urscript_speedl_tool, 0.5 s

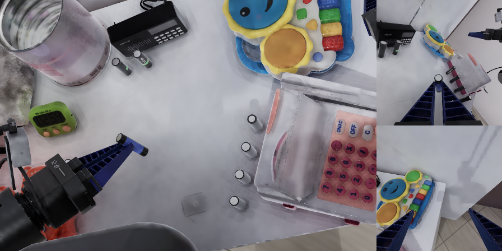R 67 684 359, -33 59 74, 91 0 41, 103. L -323 738 179, 73 28 63, 65 -59 -48, 13. Camera 835, -29 92 25, 95 30 0

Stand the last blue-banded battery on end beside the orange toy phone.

speedl(in_tool([0.000, 0.000, 0.000, 0.00, 0.00, 0.00]), a=5) # right
rq_move(0) # right
speedl(in_tool([-0.008, -0.009, -0.044, -0.11, -0.02, 0.32]), a=5) # left
rq_move(255) # left
